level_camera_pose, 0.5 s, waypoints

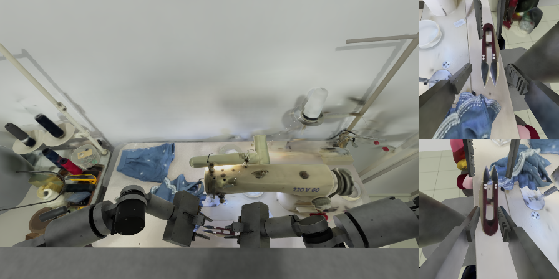R 33 725 153, -66 74 10, 13 -1 99, 24. L -36 720 164, 65 75 -11, -17 0 -99, 51. Base. Camera 823, -3 80 60, 100 4 0
R508681288434574510513499599024 L491680291565575489483500401051 B500500500

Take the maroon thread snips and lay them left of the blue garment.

R509682288434574510514499599000 L492682291564576489483500402000
